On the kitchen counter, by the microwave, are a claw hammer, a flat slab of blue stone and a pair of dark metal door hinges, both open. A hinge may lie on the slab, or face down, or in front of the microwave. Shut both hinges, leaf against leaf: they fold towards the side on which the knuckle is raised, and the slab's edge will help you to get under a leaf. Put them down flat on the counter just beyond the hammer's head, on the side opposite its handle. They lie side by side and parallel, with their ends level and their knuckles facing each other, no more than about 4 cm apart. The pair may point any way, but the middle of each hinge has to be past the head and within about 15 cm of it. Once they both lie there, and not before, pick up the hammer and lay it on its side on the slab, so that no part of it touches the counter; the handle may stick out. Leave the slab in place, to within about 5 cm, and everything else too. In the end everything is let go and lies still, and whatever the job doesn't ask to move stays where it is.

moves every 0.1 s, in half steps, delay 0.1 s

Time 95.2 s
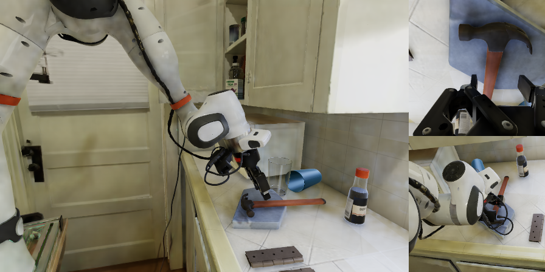C510 R546569394542590507488498599067e430447365

R396392472500502504521
R406416475500502504512
R435452482500502504508
R462476484
R485492490
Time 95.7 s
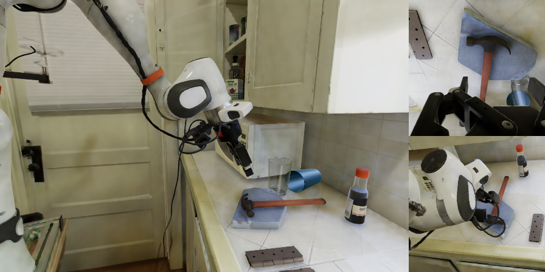C510 R532555392541591508487497599088e415436355

R499496492
R505496493
R509494493
R509494493
R507494495
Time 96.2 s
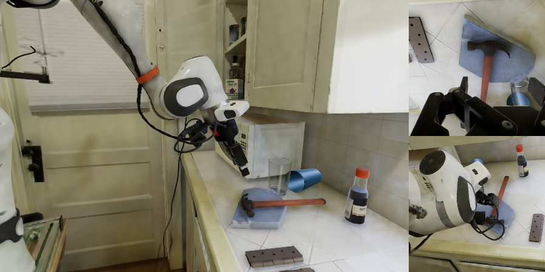C510 R530554391540591507488497599088e413435353

R508494499
R506496501
R504496502
hold
hold
